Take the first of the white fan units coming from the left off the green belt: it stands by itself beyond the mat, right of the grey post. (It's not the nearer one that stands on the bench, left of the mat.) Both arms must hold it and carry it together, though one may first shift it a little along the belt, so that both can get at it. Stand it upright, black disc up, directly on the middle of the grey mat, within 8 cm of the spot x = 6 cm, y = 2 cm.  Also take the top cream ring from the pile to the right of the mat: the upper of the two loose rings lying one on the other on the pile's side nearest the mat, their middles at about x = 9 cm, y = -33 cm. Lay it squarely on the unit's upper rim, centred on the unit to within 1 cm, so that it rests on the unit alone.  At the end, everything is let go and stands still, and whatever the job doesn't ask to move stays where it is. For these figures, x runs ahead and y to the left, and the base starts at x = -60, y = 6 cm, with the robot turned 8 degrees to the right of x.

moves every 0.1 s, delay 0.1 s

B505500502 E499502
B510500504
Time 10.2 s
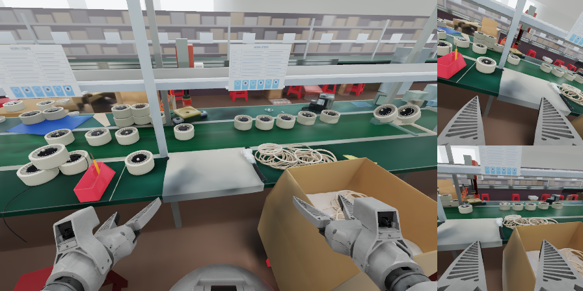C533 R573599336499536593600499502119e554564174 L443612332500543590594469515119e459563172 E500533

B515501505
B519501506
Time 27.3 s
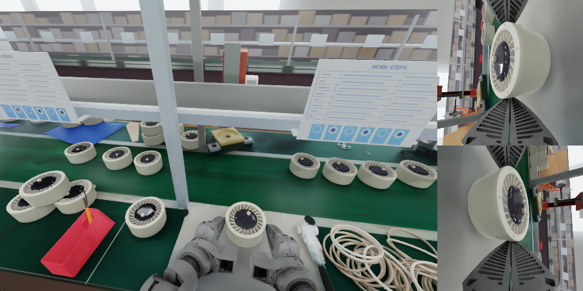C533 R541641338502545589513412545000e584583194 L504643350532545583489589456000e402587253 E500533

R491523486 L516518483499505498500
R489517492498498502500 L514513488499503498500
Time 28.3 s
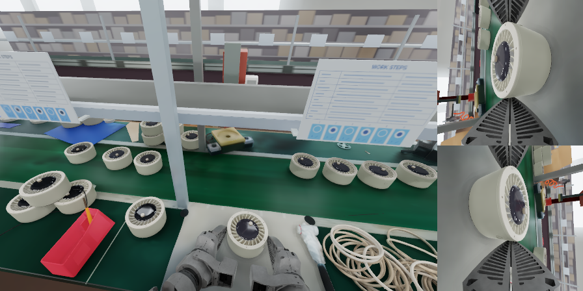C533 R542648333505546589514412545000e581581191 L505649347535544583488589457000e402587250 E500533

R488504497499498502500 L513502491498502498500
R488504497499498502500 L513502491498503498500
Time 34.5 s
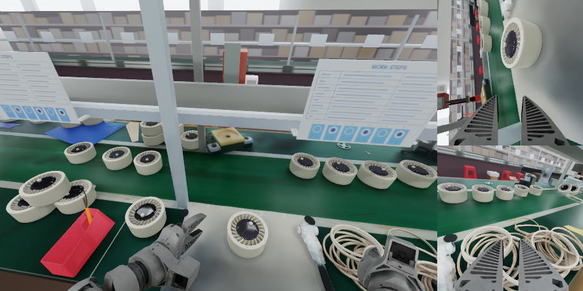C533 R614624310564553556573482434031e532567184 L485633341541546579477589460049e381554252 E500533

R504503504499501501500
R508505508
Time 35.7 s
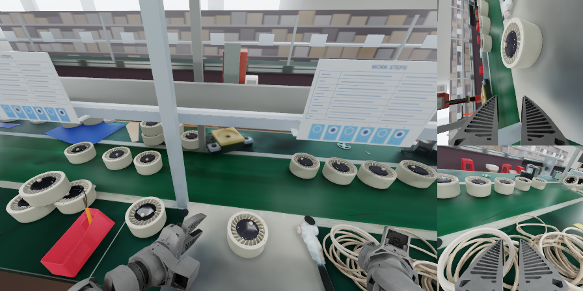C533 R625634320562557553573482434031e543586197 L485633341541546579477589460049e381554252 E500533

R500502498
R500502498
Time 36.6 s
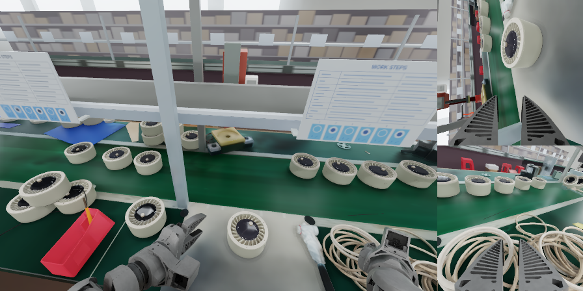C533 R625635320563557553573482434031e543585197 L485633341541546579477589460049e381554252 E500533

R500500500500500500474
R500500500500500500490
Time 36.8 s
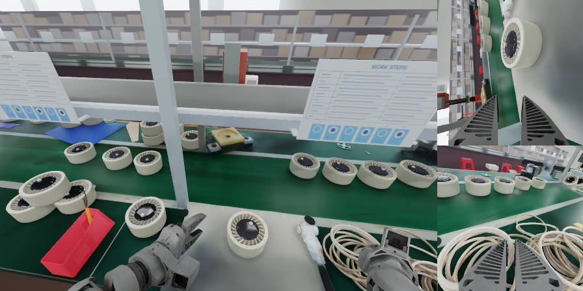C533 R625635320563557553573482434011e543585197 L485633341541546579477589460049e381554252 E500533

hold
hold
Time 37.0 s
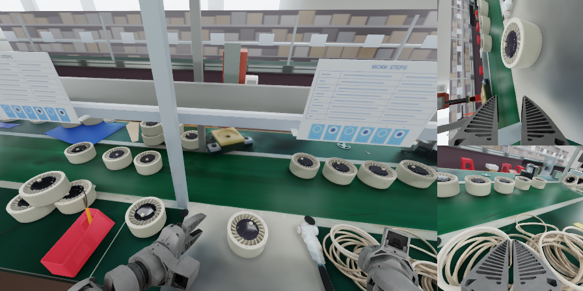C533 R625635320563557553573482434006e543585197 L485633341541546579477589460049e381554252 E500533

hold
R500497500500500500505
R500495501
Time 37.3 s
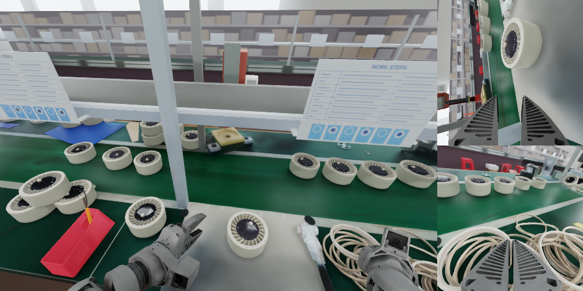C533 R625635320563557553573482434006e543585197 L485633341541546579477589460049e381554252 E500533

R500489503
R500485505e509507506
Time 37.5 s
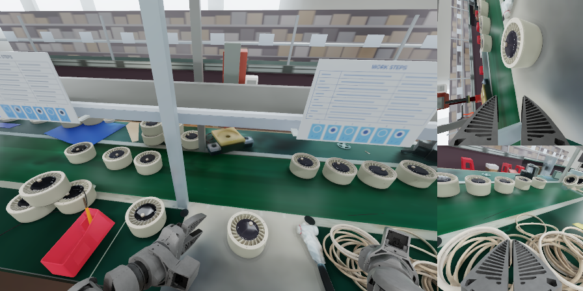C533 R625634320562558553573482434005e543586197 L485633341541546579477589460049e381554252 E500533

R501488504e509506504
R501493503
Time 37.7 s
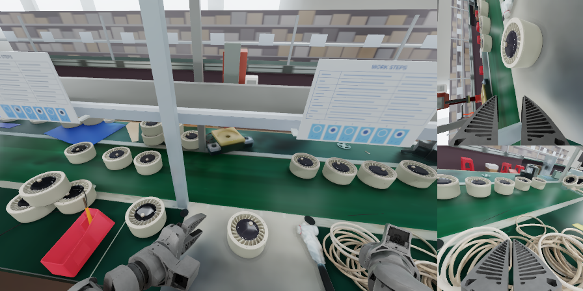C533 R625632320562558553573482434005e544586198 L485633341541546579477589460049e381554252 E500533

R501498501
hold
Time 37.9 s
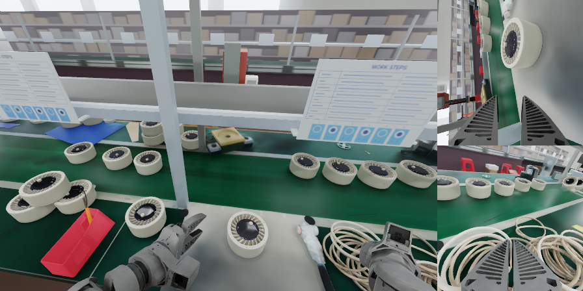C533 R625631321563557553573482434005e545587198 L485633341541546579477589460049e381554252 E500533

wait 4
R495492502
R490485503
R472481508502494501500
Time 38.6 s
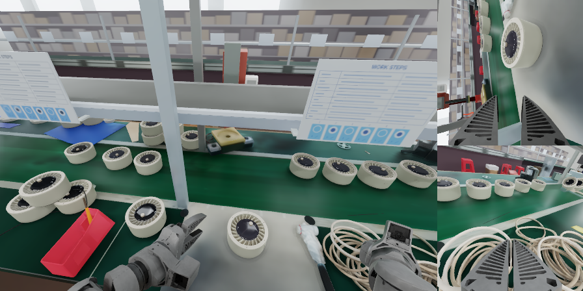C533 R624629321562557553573482434005e545587198 L485633341541546579477589460049e381554252 E500533

R458480512504488502500
R449486513504484502500
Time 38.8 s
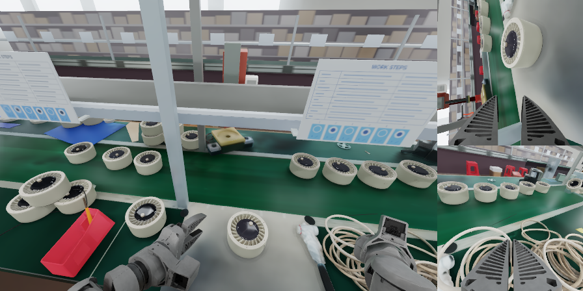C533 R617625324558557558577485438005e545585196 L485633341541546579477589460049e381554252 E500533

R445491513504483502500
R443496513505482502500
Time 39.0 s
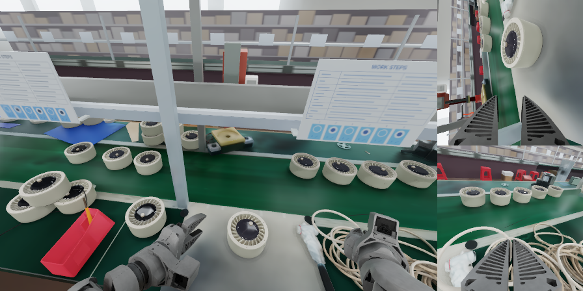C533 R606623327550556566584489446005e549581190 L485633341541546579477589460049e381554252 E500533

R443499513505482502500e531478474
R443505512504482501500
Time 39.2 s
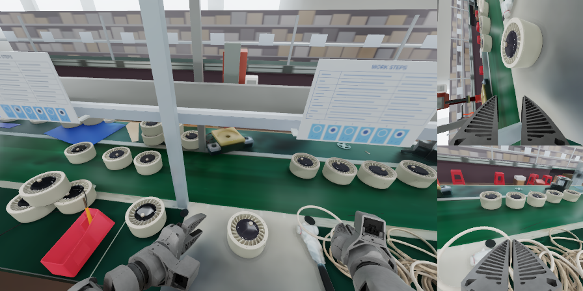C533 R594621330540554574590493457005e554577184 L485633341541546579477589460049e381554252 E500533

R442506513505482501500
R441508514505482502500
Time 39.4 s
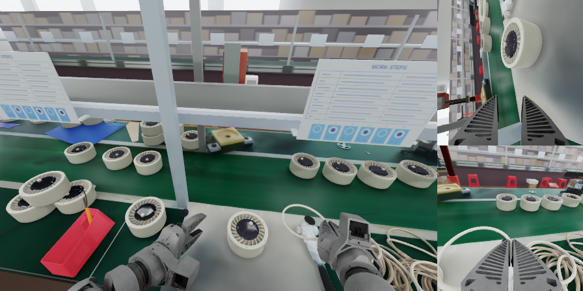C533 R586622332532552579594494465005e559574181 L485633341541546579477589460049e381554252 E500533

R442510514505482502500
R443513514505483502500
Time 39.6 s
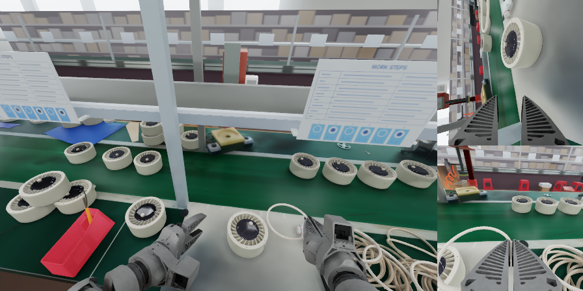C533 R571624336518549585598498480005e565573180 L485633341541546579477589460049e381554252 E500533

R443514516506483502500
R449513515505485501500
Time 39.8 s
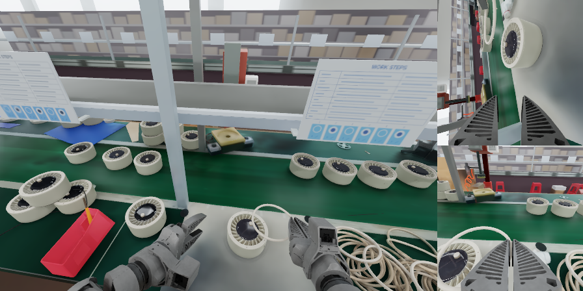C533 R562626338509547588599500489005e568573181 L485633341541546579477589460049e381554252 E500533

R455513513504487501500
R469509510503493500500
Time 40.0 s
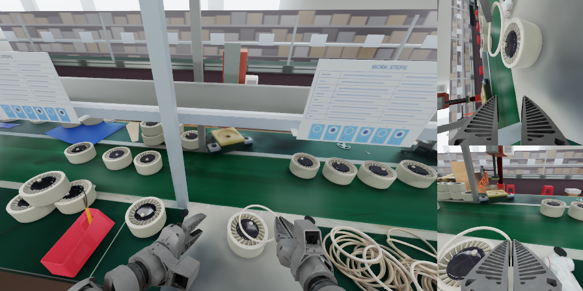C533 R549629341497544590600502502005e572576184 L485633341541546579477589460049e381554252 E500533

R481506507
R492502504
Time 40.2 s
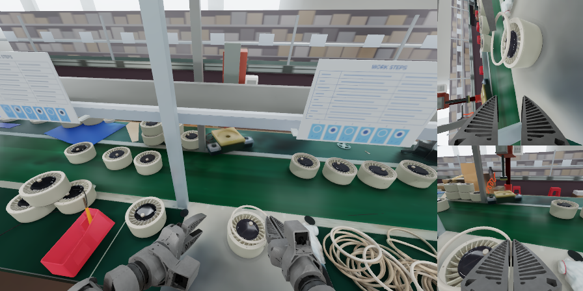C533 R544631342493542590600503506005e572578186 L485633341541546579477589460049e381554252 E500533

R499501502
R501501500
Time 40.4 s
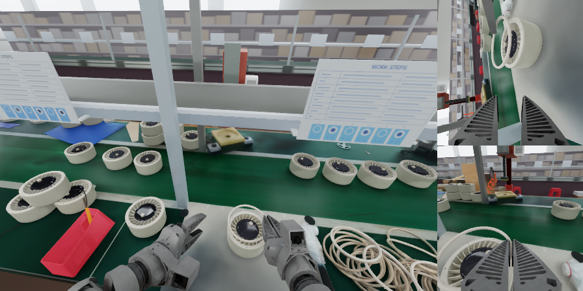C533 R542631343493542591600502507005e572580187 L485633341541546579477589460049e381554252 E500533

hold
hold
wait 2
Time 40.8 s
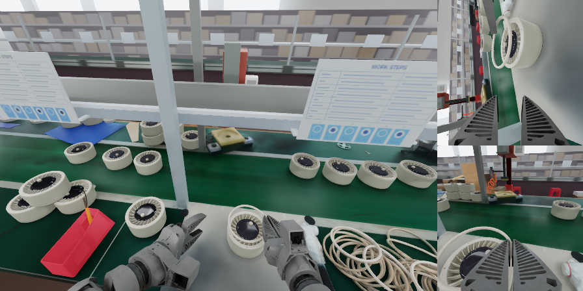C533 R542632343493542591600502506005e572580187 L485633341541546579477589460049e381554252 E500533

hold
hold
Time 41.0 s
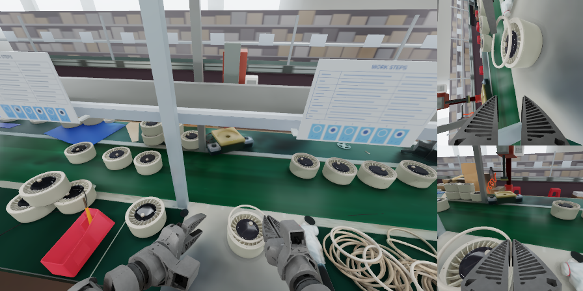C533 R543632343494542591600502506005e571580187 L485633341541546579477589460049e381554252 E500533

hold
R500504499499500500500
R500509498
R499512497498499500500
R499512498
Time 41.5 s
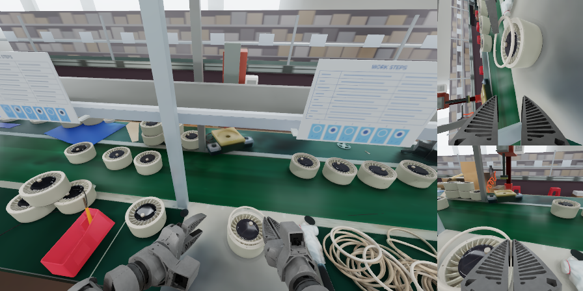C533 R543634343494543590600502506005e571580187 L485633341541546579477589460049e381554252 E500533

R499509499
R500506500499500500500
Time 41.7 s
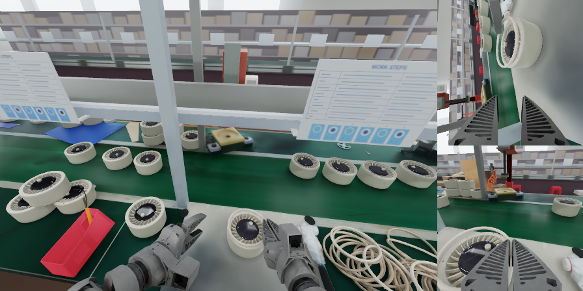C533 R542636342493543590600501507005e571580187 L485633341541546579477589460049e381554252 E500533

R500502500
hold
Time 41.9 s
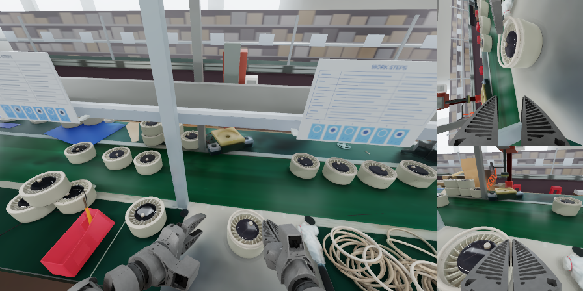C533 R542636343493543590600501507005e571580187 L485633341541546579477589460049e381554252 E500533

hold
hold
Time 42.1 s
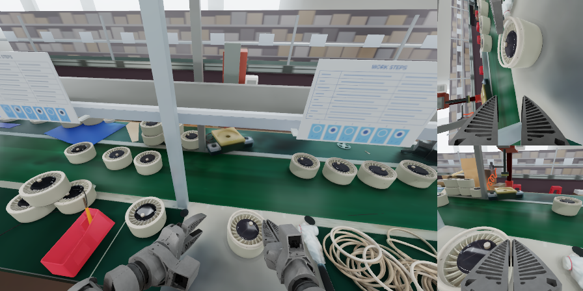C533 R542637343493544590600501507005e571580187 L485633341541546579477589460049e381554252 E500533

R499501500499500500517
R499500500500500500517
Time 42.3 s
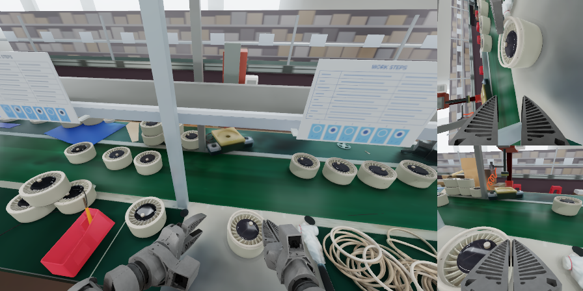C533 R542637342493544590600501507008e571580187 L485633341541546579477589460049e381554252 E500533

R499499500500500501511
hold
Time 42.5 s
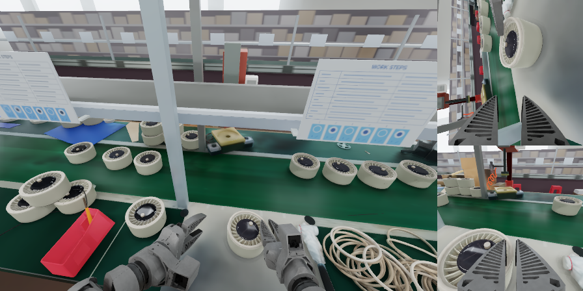C533 R542637343493544590600501507020e571580187 L485633341541546579477589460049e381554252 E500533

hold
hold
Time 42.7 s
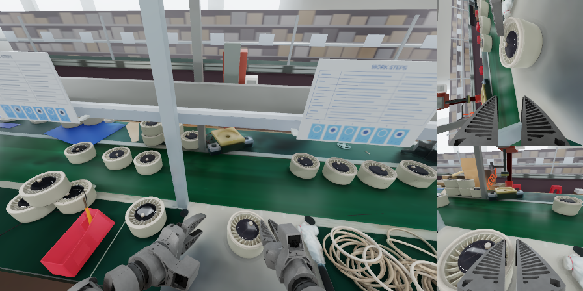C533 R542636343493544590600502507020e571580187 L485633341541546579477589460049e381554252 E500533

R502494499
R502487498
R507477488
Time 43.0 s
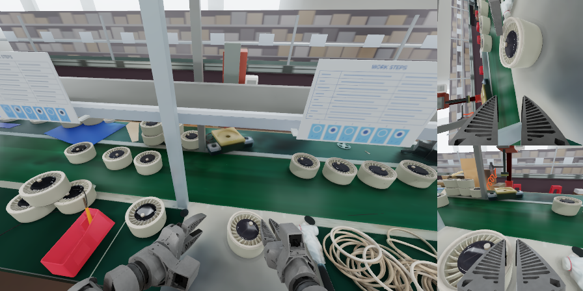C533 R543635342493544590600502507020e572580187 L485633341541546579477589460049e381554252 E500533

R514470479
R519473468499500500521
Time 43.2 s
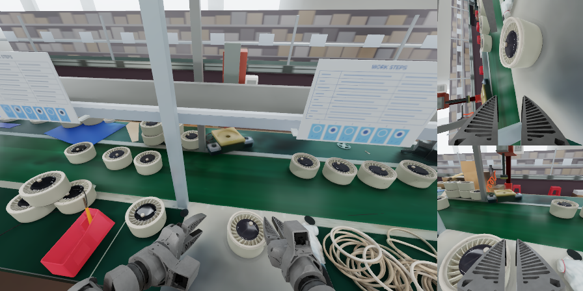C533 R545629340493544590600501507020e573576184 L485633341541546579477589460049e381554252 E500533

R521479462499499500521
R517486466499499500520
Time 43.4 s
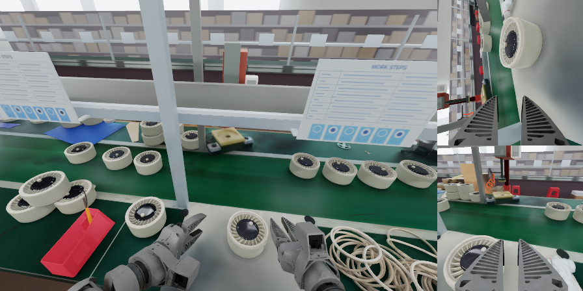C533 R550624335494544590600501506034e576569179 L485633341541546579477589460049e381554252 E500533

R512492472499500500511
R505497484499500501506
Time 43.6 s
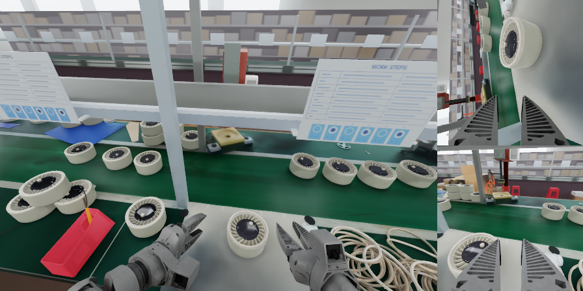C533 R553621329494544590600501507046e578560174 L485633341541546579477589460049e381554252 E500533

R501500493
R500499499
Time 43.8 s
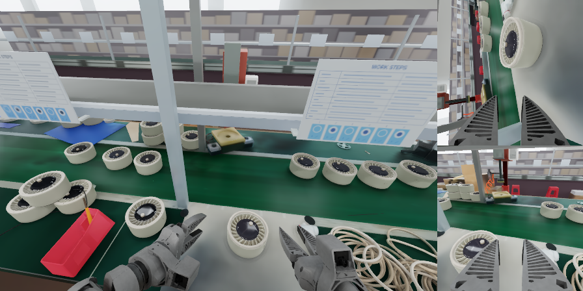C533 R554621326493545589600501507048e579557172 L485633341541546579477589460049e381554252 E500533

hold
hold
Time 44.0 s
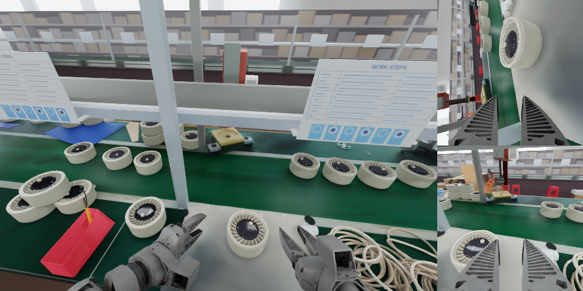C533 R554621326493545589600502507048e579556172 L485633341541546579477589460049e381554252 E500533

hold
hold
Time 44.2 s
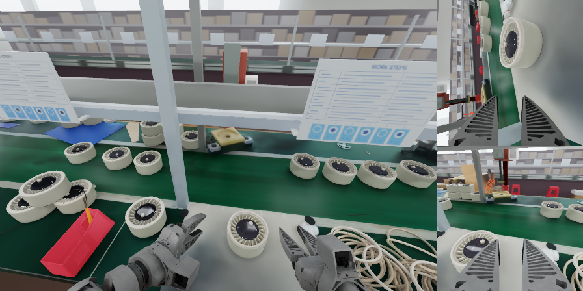C533 R554621326493545589600502507048e579556172 L485633341541546579477589460049e381554252 E500533

hold
hold
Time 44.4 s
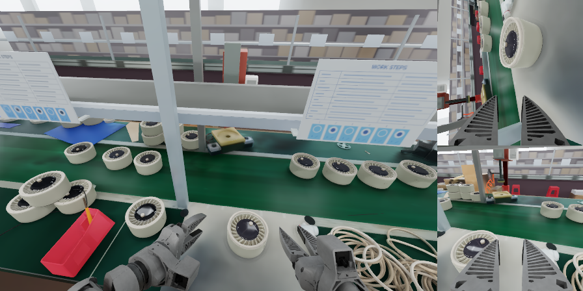C533 R554621326493545589600502507048e579556172 L485633341541546579477589460049e381554252 E500533

hold
hold
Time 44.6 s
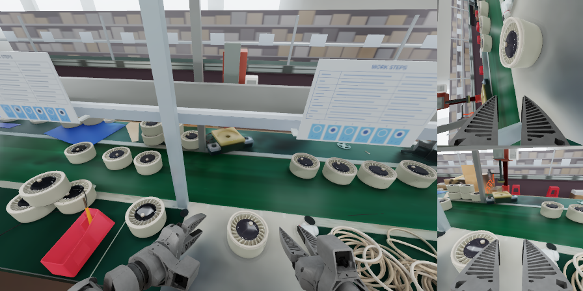C533 R554620326493544589600502507048e579556172 L485633341541546579477589460049e381554252 E500533

hold
hold
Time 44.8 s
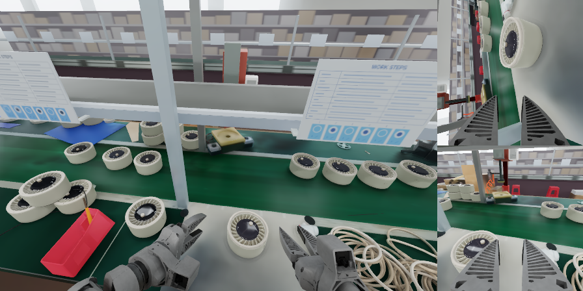C533 R554620326493544589600502507048e579556172 L485633341541546579477589460049e381554252 E500533

hold
hold
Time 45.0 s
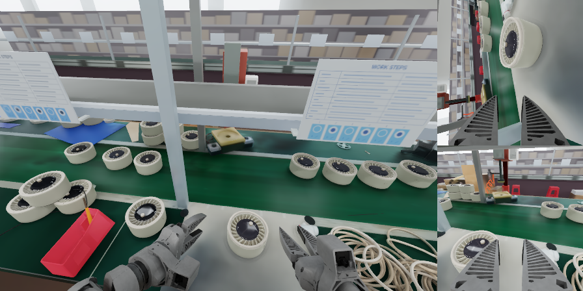C533 R554620326493544589600502507048e579556172 L485633341541546579477589460049e381554252 E500533

done
